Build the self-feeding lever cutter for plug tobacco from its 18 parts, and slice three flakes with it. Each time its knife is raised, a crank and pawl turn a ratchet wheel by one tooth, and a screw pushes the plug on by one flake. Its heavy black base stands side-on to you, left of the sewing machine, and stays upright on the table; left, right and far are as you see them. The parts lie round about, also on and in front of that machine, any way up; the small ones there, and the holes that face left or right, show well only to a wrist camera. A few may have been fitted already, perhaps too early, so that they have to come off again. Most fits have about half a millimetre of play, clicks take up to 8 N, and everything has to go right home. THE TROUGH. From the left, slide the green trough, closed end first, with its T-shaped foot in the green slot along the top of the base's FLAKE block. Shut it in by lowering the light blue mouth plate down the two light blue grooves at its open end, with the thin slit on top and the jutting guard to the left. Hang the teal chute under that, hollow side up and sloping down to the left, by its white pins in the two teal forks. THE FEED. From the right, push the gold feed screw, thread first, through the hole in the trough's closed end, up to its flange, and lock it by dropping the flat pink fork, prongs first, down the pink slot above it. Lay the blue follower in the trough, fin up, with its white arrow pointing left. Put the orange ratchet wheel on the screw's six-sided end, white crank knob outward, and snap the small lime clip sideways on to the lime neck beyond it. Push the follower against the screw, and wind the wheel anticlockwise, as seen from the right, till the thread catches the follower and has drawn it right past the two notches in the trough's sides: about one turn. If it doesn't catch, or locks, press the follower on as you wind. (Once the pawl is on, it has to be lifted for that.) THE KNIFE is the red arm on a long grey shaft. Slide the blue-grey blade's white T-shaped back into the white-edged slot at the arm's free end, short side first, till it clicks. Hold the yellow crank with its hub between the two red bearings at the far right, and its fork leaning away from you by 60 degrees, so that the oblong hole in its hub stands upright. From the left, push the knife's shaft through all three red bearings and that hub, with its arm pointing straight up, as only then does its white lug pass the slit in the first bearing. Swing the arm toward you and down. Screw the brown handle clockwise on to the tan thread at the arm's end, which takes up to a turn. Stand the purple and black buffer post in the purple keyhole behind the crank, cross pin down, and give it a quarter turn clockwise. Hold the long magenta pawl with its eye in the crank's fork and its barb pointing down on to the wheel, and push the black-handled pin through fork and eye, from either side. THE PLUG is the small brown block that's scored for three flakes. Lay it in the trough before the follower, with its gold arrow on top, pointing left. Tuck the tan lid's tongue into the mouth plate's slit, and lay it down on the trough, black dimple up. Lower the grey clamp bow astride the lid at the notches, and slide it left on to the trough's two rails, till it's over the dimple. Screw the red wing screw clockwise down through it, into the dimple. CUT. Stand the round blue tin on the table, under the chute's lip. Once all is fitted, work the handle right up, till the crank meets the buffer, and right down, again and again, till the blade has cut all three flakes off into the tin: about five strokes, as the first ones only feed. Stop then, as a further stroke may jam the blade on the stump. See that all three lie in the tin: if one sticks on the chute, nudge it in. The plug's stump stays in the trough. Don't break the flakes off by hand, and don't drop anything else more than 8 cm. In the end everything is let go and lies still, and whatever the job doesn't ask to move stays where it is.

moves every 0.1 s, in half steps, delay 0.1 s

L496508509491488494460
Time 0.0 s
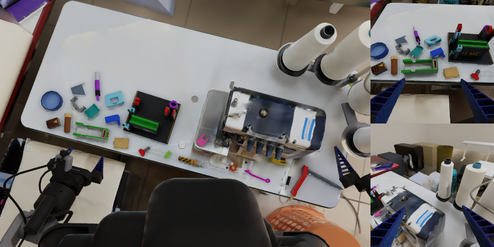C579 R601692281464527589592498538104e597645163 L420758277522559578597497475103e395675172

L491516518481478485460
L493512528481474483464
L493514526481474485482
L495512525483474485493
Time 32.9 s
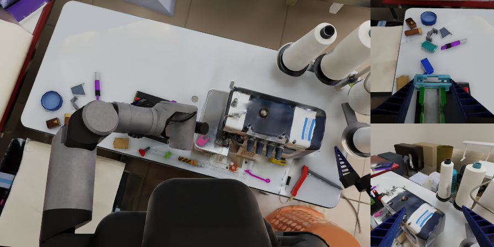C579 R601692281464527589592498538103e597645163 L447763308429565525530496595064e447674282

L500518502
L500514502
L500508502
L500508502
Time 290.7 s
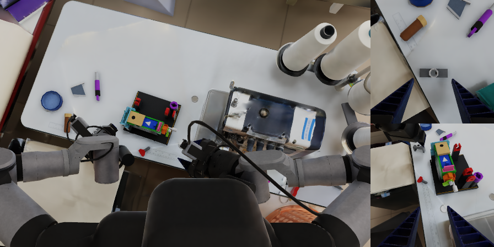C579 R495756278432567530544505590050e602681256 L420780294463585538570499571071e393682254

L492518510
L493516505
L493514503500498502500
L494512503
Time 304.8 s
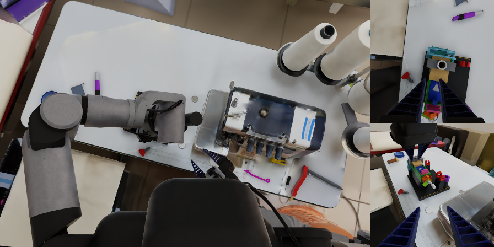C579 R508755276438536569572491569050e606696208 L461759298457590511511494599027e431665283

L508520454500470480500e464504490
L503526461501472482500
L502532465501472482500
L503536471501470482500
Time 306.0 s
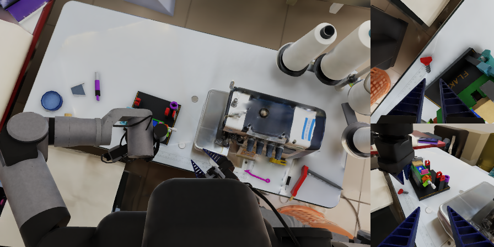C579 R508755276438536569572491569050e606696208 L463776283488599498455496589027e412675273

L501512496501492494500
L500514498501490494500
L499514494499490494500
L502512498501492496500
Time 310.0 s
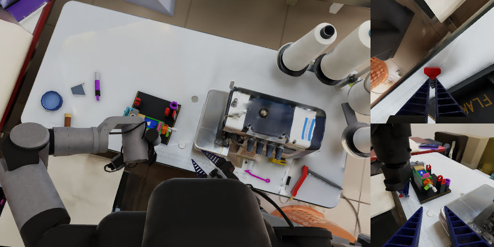C579 R507753275434527570572494570040e606696206 L464786281497600496446502584011e409682269

R501498496506498511500 L515476503499510494490
R499494496509498515500 L521476502496516491490
R501496494509498515500 L523476504496516489490
R499496494508496511500 L521478504498514490490
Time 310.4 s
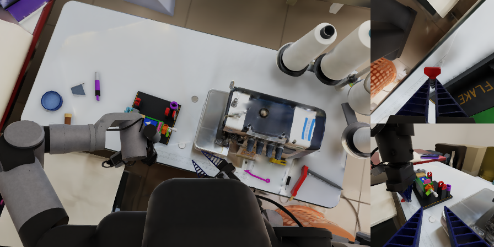C579 R507752274431516571571498570040e606696208 L467782280502600493455507589011e408679270

R499494494508496511500 L521478502498514490490
R499494496509498515500 L523476502498516488490
R499496494509498515500 L523476504498516488490
R499494494508496513500 L521478502498514490490
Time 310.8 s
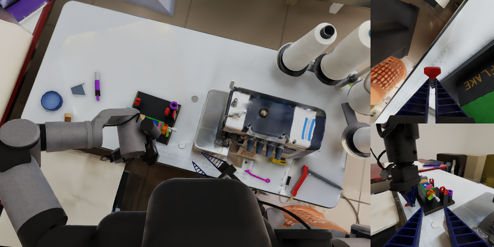C579 R507750273429505570570500571040e605698212 L471778280509599490466512593011e407677270

R499494494508496513500 L523476502498514490490
R497494496508498513500 L523476502498516488490
R497494494509498515500 L523476502498516488490e495500497
R499492494509498515500 L519478503498512490490e497502496
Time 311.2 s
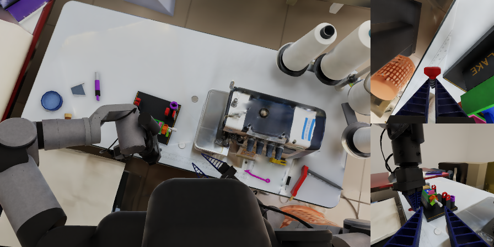C579 R507749272428495569569503572040e603700215 L475775279514598487477516596011e407675271

R499494494508496513500 L518478499496512491490
R497494496508496513500 L520478500498514490490
R497494496511498514500 L521476504500516490490
R499494494509498515500 L521476502498514490490
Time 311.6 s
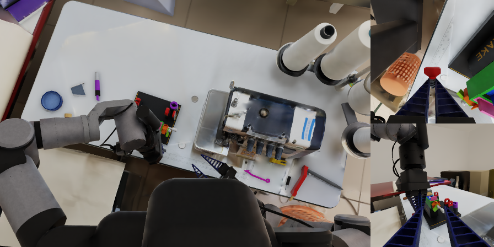C579 R507747271428481567567506574040e599704217 L480770278520596483491519598011e406675270

R499494494508498513500 L519476503498514488490
R499492496508498513500 L521476502500514488490
R497492494509496515500 L521476502500514488490
R499494494509496515500 L520476500500514490490
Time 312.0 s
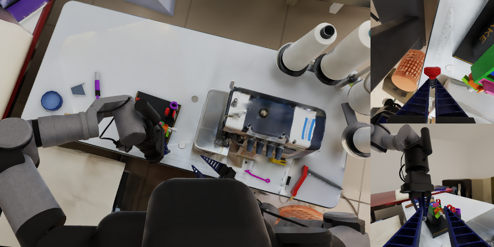C579 R507745270429470564565508575040e594708219 L484766277526594478503521598011e406674271

R499498496505498507500 L519476503500514490490
L520476500498516488490
L520476500498514488490
L520476500500512490490
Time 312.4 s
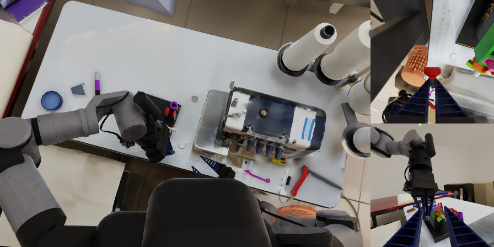C579 R507745269430467563564509576040e592710219 L488761277532591474516522596011e407674271

L520476498500514490490
L520476498500516488490
L520476498500516488490
L518478499498514490490
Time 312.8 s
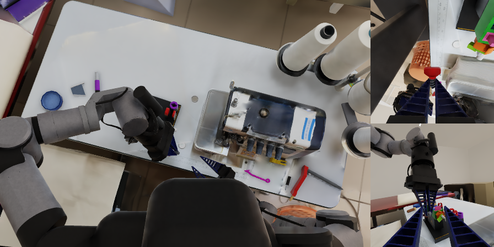C579 R507745269430467563564508576040e592710219 L492757276536589471528520594011e408674272

L520476496498514490490
L520476498500514488490
L520474498500514488490e506510499
L518476497498512488490
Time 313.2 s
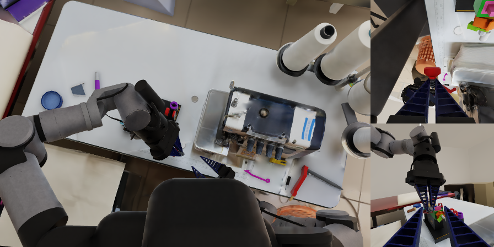C579 R507745269430466563564508576040e592710219 L496753275539585466540518590011e409675272

L512486498499508492490
L508488499501508494490
L511484496501510492490
L514482497499510492490
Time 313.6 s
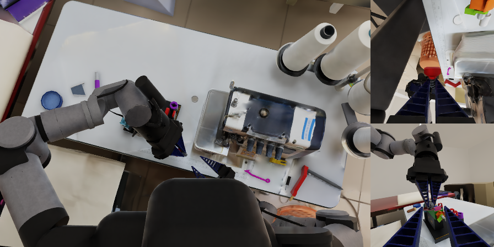C579 R507745269430466563564508576040e592710219 L498750274542583463547515587011e410676272

L512484498499508494490
L512484500499508494490
L510484498501508494490
L508488501501506494490
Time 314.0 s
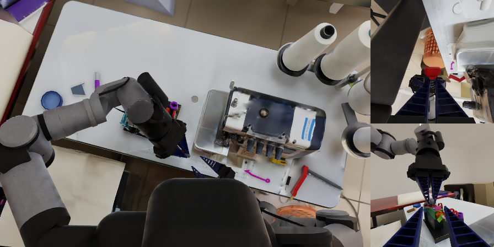C579 R507745269430466563564508576040e592710219 L500747273543581460552514584011e411677273

L508490499499506494490
L506490499499504496490
L506490499499504496490
L506490499499506496490
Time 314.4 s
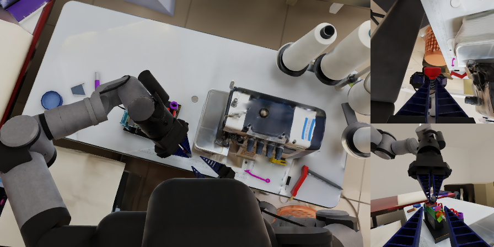C579 R507745269430466563564508576040e592710219 L501746273545579458555512582011e412677273

L506490499
L506490499501504496490
L506490499501504496490
L506492499
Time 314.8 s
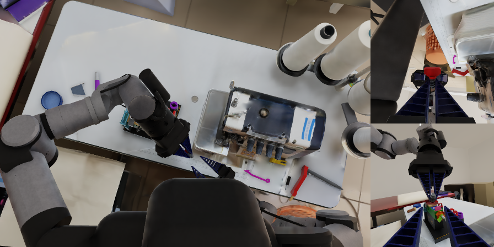C579 R507745269430466563564508576040e592710219 L503744272545578457558511581011e413677273

L504492497500504498490
L504492499499504496490
L504492501
L504492499499504496490
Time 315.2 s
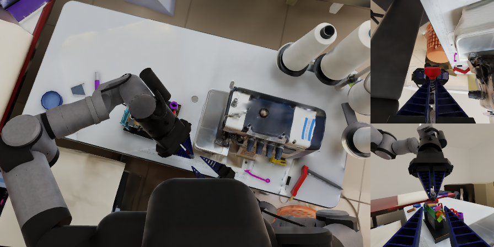C579 R507745269430466563564508576040e592710219 L503743272546577456560510580011e413677274

L506492499
L506492499500502498490
L504492499500504498490
L504492499
